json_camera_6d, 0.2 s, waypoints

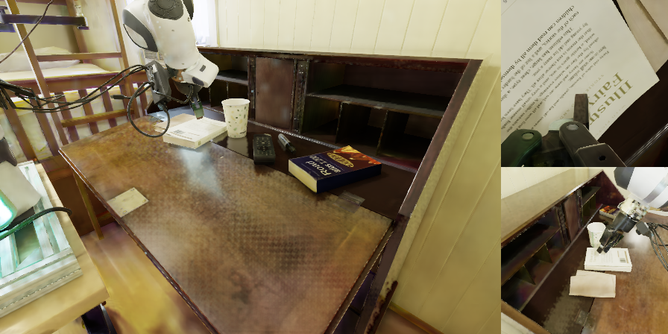R -177 -188 808, -2 41 91, -37 -85 38, 52. Camera 286, 0 -88 -48
{"arm": {"position": [-0.177, -0.188, 0.808], "rotation": [-0.929, 0.329, -0.168, -0.369, -0.849, 0.377], "gripper": 0.052}}

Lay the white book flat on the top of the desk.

{"arm": {"position": [-0.206, -0.173, 0.758], "rotation": [-0.977, 0.213, -0.013, -0.208, -0.941, 0.266], "gripper": 0.052}}
